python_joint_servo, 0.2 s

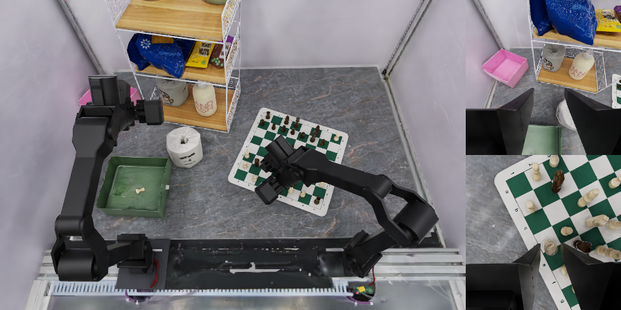R joints 42 88 51 -33 0 0, 240 -93 52, 26 22 -94, 66 -75 1, 27. L joints 0 70 74 -44 -1 -1, 353 307 286, 76 2 -65, 3 -100 0, 39. Camera -172 13 946, 49 3 -87, 1 -100 -3
right.servo_j([0.728, 1.528, 0.882, -0.581, 0.007, -0.001])
right.gripper.move(0.027)
left.servo_j([-0.007, 1.227, 1.296, -0.772, -0.024, -0.021])
left.gripper.move(0.039)

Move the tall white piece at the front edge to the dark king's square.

right.servo_j([0.728, 1.535, 0.866, -0.559, 0.005, -0.006])
right.gripper.move(0.019)
left.gripper.move(0.040)
